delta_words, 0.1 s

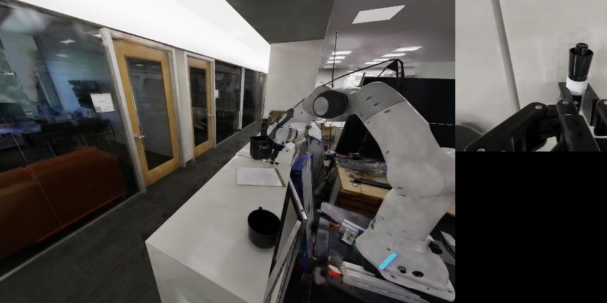R 353 538 1058, -13 99 7, -54 -1 -84, 16. Camera 567, 1 40 92, 100 -2 0

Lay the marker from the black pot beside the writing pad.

R left 2 down 4 away 12 tipaway 1 tipleft 1 close 16
